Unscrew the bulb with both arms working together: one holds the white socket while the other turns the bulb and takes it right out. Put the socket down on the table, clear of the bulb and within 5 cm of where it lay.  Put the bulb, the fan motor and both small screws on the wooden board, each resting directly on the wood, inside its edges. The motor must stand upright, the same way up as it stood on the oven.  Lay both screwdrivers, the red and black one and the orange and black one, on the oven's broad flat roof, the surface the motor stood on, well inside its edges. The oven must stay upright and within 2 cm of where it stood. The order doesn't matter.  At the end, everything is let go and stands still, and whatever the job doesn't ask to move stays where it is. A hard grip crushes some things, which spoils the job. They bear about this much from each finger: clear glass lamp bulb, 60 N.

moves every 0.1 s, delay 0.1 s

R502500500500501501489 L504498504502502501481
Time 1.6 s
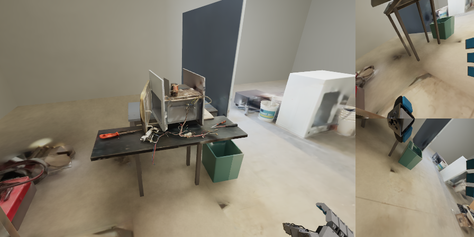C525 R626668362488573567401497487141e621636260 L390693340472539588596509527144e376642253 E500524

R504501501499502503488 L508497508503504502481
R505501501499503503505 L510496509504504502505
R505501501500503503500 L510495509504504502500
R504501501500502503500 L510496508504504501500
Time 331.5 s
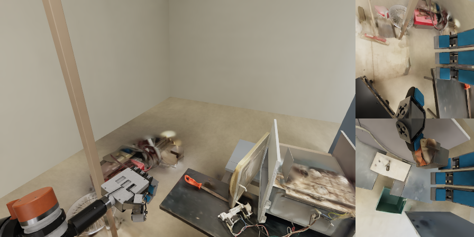C525 R684589366494600507429500429035e679596250 L467639355491599505504495600041e365602304 E500524

R502515500
R501514500499500500500
R501514500
R501511501
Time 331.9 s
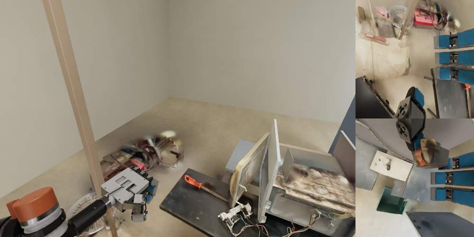C525 R684595366494600505429500429035e679597248 L467639355491599505504495600041e365602304 E500524

R501511501499500500500
R500513500
R500514500499500500500
R501514501
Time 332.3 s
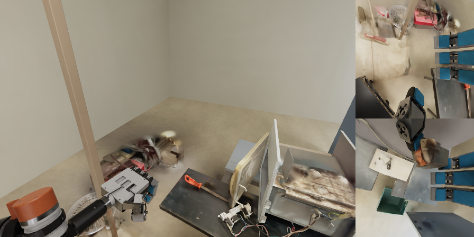C525 R684600366494600504429499429035e678599247 L467639355491599505504495600041e365602304 E500524

R501513501499500501500
R500514501
R501514501
R501512500
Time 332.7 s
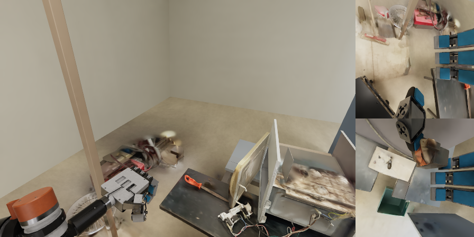C525 R685606367493600503429498429035e677602247 L467639355491599505504495600041e365602304 E500524

R500511500499500500500
R500513501
R500514501
R500514501
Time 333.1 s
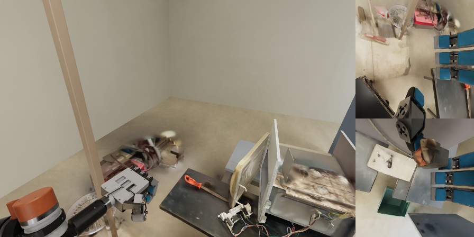C525 R685611367494600503429497429035e676604246 L467639355491599505504495600041e365602304 E500524

R500514501499500500500
R500514500e499503499
R500513500
R500512500
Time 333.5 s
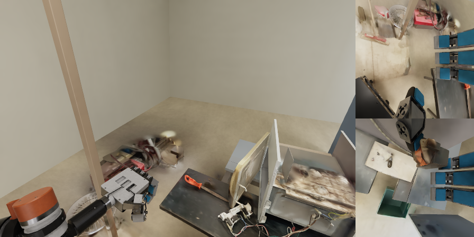C525 R685617367494600502429497429035e675607246 L467639355491599505504495600041e365602304 E500524

R499511501
R499513501
R499514501
R500514501
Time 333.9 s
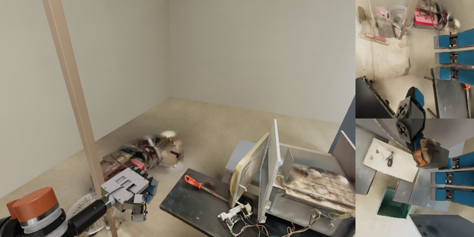C525 R685623368494600502429497429035e672610246 L467639355491599505504495600041e365602304 E500524

R500513501
R499513501
R499513501
R499511501
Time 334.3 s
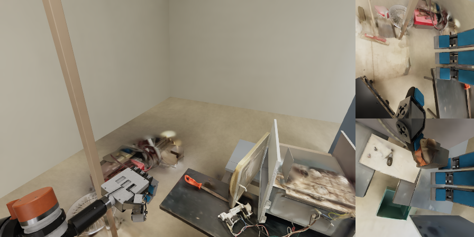C525 R685629368494600502429497429035e670614246 L467639355491599505504495600041e365602304 E500524

R499510501
R499510500
R499509500
R500508501
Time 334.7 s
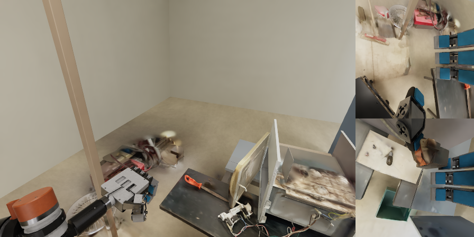C525 R684633368494600502429497429035e668617246 L467639355491599505504495600041e365602304 E500524

R500507501
R499506500
R499506500
R500505500
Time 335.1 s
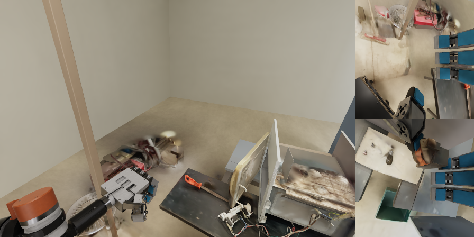C525 R684636369494600502429497429035e666618246 L467639355491599505504495600041e365602304 E500524

R500504501
R500504501
R500504500
R500503500
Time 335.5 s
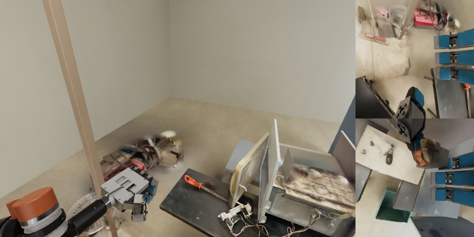C525 R684638369494600502429497429035e665620246 L467639355491599505504495600041e365602304 E500524

R500503500
R500502500
R499502500
R499502500
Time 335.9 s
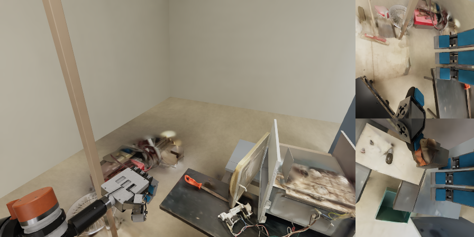C525 R684640369494600502429497429035e665620246 L467639355491599505504495600041e365602304 E500524

R500502500
R500502500
R500502500
R500502500
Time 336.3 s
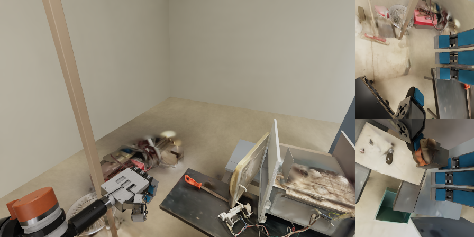C525 R684641369494600502429497429035e664621247 L467639355491599505504495600041e365602304 E500524

R500502500
R500502501
R500502501
R500501500
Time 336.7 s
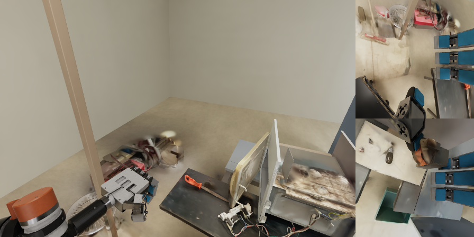C525 R684642369494600502429497429035e664621247 L467639355491599505504495600041e365602304 E500524

R500501500
hold
hold
hold
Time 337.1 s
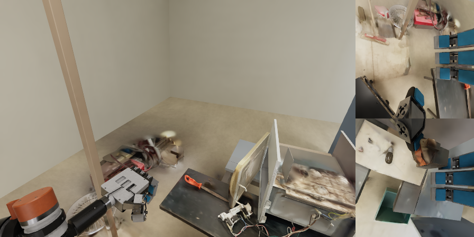C525 R684642369494600502429497429035e663622247 L467639355491599505504495600041e365602304 E500524

hold
R500503499
R500506499
R499507499
R499505499
R500505499
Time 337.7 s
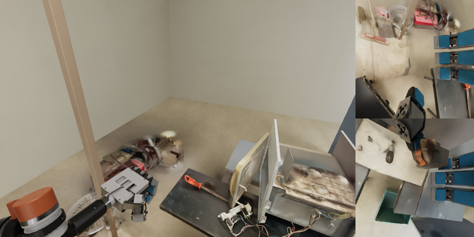C525 R684645369494600502429497429035e662623247 L467639355491599505504495600041e365602304 E500524

R500505499
R500504499
R500504500
R500504500
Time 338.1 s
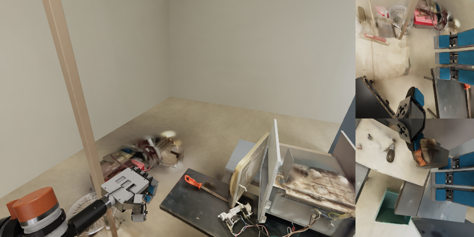C525 R684647369494600502429497429035e661624246 L467639355491599505504495600041e365602304 E500524

R499503499
hold
R500501500
R500502500
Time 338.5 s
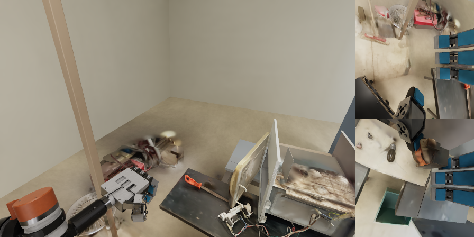C525 R684648368494600502429497429035e661624246 L467639355491599505504495600041e365602304 E500524

R500503500
R500502500
R500502500
hold
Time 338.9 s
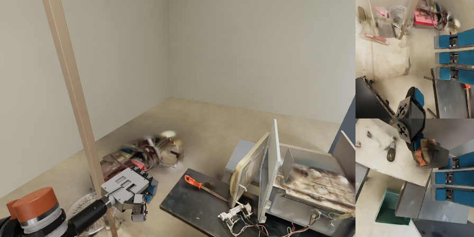C525 R684649368494600502429497429035e660625246 L467639355491599505504495600041e365602304 E500524

R500501500
R500502500
R500502500
R500501500
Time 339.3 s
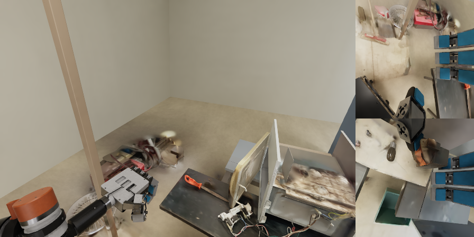C525 R684650368494600502429497429035e660625246 L467639355491599505504495600041e365602304 E500524

R500501500
R500502500
R500502500
R500501499
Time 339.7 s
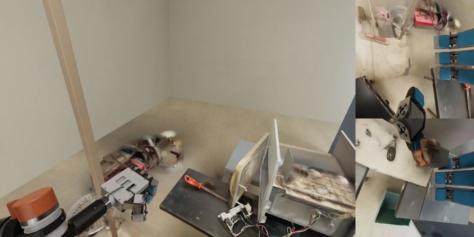C525 R684650368494600502430497429035e659625246 L467639355491599505504495600041e365602304 E500524

R500501499
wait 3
R500501500
R500502500
R500501500499500500520
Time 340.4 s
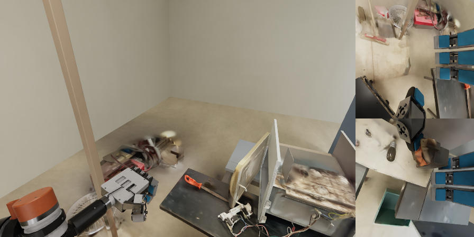C525 R684650368493600502430497429035e659626246 L467639355491599505504495600041e365602304 E500524

R500501500499500500520
R500500500500500500506
hold
hold
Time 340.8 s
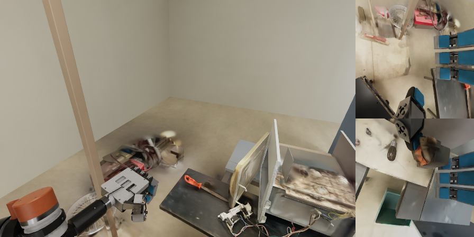C525 R686650371493600501430496428049e663625249 L470638356491599505503495600041e368601303 E500524

hold
R500500500500500500513
R500500500500500500513
R500499500500500500506
hold
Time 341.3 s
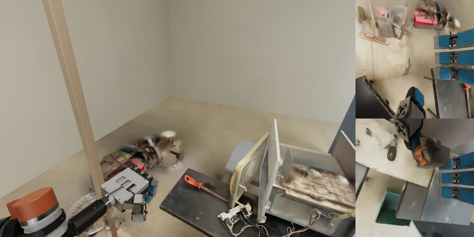C525 R686650371493600501430496428058e663625249 L470638356491599505503495600041e368601303 E500524

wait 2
R500499498500500500507
R500498497500500500507
R500498497500500500509
R500498496500500500507
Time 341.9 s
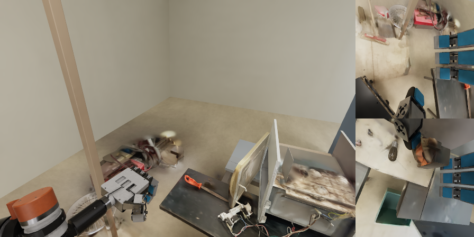C525 R686650370493600501430496428065e663625248 L470638356491599505503495600041e368601303 E500524

R500499495500500500513
R500499495500500500511
R500499495500500500515
R500500495500500500511
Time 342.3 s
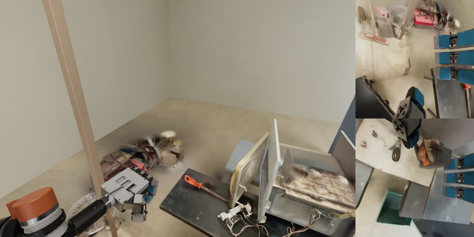C525 R686650368493600501430496428080e664625246 L470638356491599505503495600041e368601303 E500524

R500500497500500500506
hold
R500493500
R500487500
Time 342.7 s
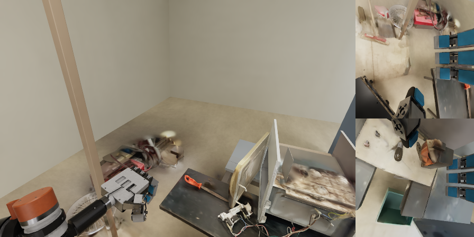C525 R686649367493600501430496428087e664625245 L470638356491599505503495600041e368601303 E500524

R500486500
R500491500
R500491500
R500488500
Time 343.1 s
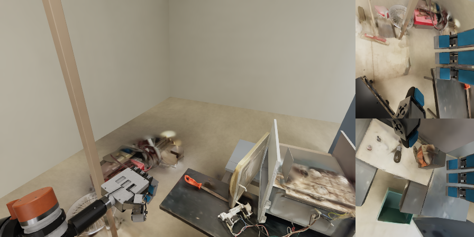C525 R686645367493600501430496428087e666623245 L470638356491599505503495600041e368601303 E500524

R501485500
R501491500
R500491500
R499487500
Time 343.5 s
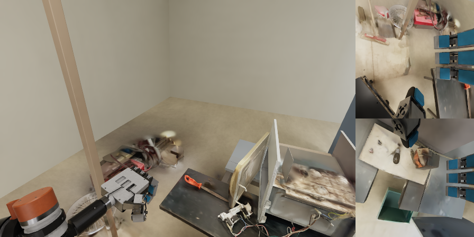C525 R686640367493600501430496428087e668621245 L470638356491599505503495600041e368601303 E500524

R500485500
R501491500
R500497500e504494499
R500500500
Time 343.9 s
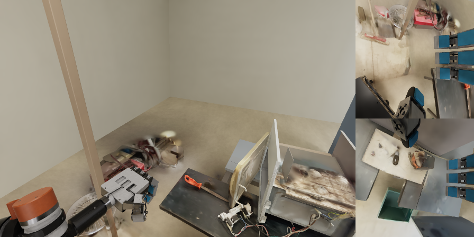C525 R686636367493600502430496428087e670618244 L470638356491599505503495600041e368601303 E500524

hold
hold
hold
hold
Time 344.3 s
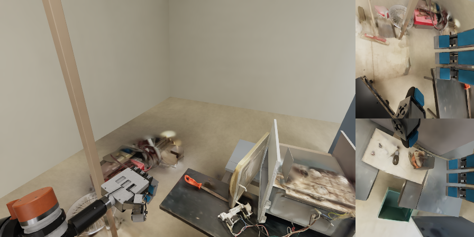C525 R686636367493600501430496428087e671618244 L470638356491599505503495600041e368601303 E500524

hold
R499500494500498500491
R499500488500497500491
R500500486499497500500
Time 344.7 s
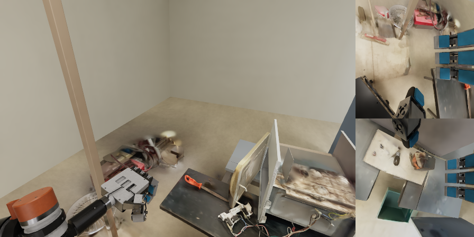C525 R686636366493600501432496427079e672617242 L470638356491599505503495600041e368601303 E500524

R499500486500497500500
R499500486500496499500
R500501486500496500500
R500501486500497500500
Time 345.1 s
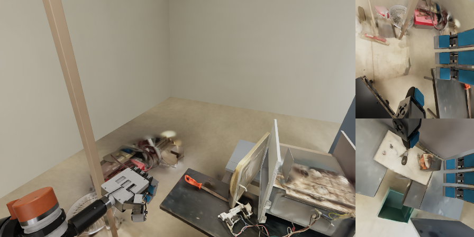C525 R685636360493600501436497423076e675613236 L470638356491599505503495600041e368601303 E500524

R500500491
R500500491500498499492
R499500488500497499492
R499501486500497500500
